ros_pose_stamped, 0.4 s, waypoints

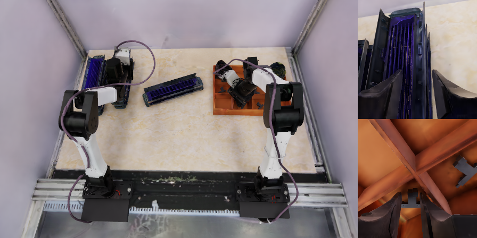R 408 -259 23, 19 27 -94, 80 -60 -1, 26. L 550 285 114, 95 5 -30, -1 -98 -17, 42. Camera -184 -40 956, 48 6 -88, 3 -100 -6
right_pose: {position: {x: 0.4083, y: -0.2589, z: 0.0228}, orientation: {x: -0.883, y: -0.439, z: -0.146, w: 0.080}}
right_gripper: {position: 0.0259}
left_pose: {position: {x: 0.5500, y: 0.2850, z: 0.1135}, orientation: {x: -0.806, y: 0.054, z: -0.586, w: 0.068}}
left_gripper: {position: 0.0421}

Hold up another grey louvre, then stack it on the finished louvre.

right_pose: {position: {x: 0.4083, y: -0.2589, z: 0.0228}, orientation: {x: -0.883, y: -0.439, z: -0.146, w: 0.079}}
right_gripper: {position: 0.0260}
left_pose: {position: {x: 0.5483, y: 0.2852, z: 0.1100}, orientation: {x: -0.807, y: 0.055, z: -0.583, w: 0.068}}
left_gripper: {position: 0.0424}
